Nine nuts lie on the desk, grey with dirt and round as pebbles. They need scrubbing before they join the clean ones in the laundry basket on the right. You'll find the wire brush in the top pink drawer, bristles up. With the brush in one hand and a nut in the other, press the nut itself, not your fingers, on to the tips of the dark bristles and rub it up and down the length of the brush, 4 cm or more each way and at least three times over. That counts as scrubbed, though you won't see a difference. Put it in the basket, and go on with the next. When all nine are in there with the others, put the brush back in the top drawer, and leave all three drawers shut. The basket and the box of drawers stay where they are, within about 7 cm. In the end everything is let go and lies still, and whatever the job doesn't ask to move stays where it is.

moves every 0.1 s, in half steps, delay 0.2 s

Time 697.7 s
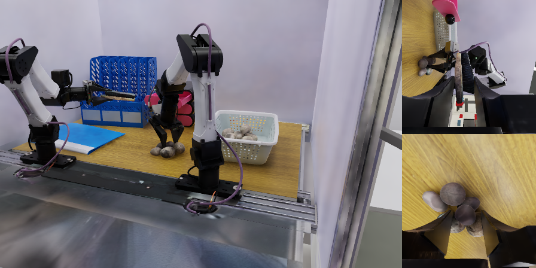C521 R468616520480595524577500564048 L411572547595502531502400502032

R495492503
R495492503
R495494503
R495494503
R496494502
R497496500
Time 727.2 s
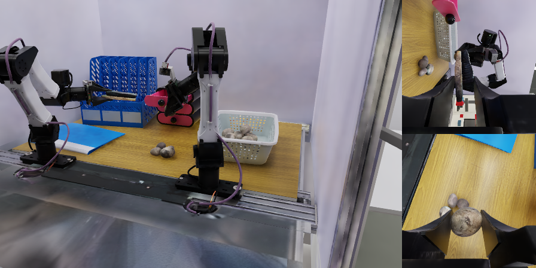C521 R464580526414551505505498600047 L411572547595502530502400501031

R398326592508510570490
R393346579511510566490
R387372566515508561490
R375434545512506547490
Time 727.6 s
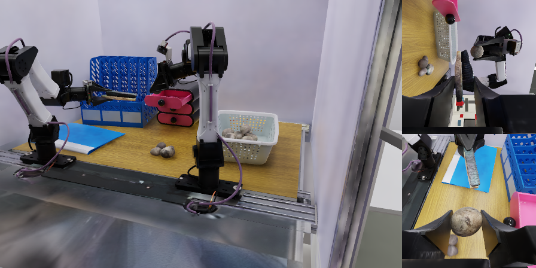C521 R452563537405527513513500599047 L411572547595502530502400501031

R366484534508506536490
R377512528505508525490
R401520525505510518490
R436510524508512512490
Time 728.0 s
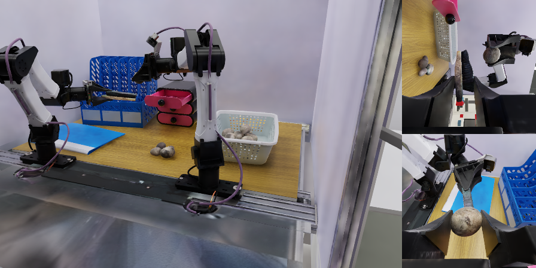C521 R432554542401506511512503599047 L411572547595502530502400501031

R457506521508510509490
R479502521509510508490
R489500522509510505490
R493498520509510505490
